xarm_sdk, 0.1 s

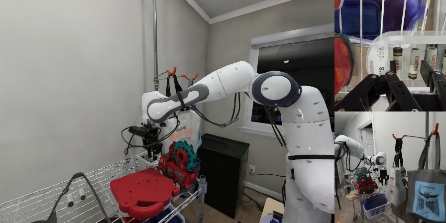R 587 219 24, -2 0 -100, 100 3 -2, 40. Camera 59 636 385, 70 -70 -17, -71 -71 0
arm.set_servo_cartesian([586.9, 219.1, 24.5, -179.1, 0.1, 91.8])
arm.set_gripper_position(388)

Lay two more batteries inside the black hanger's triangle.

arm.set_servo_cartesian([582.4, 217.9, 12.9, -179.9, -0.1, 91.8])
arm.set_gripper_position(384)
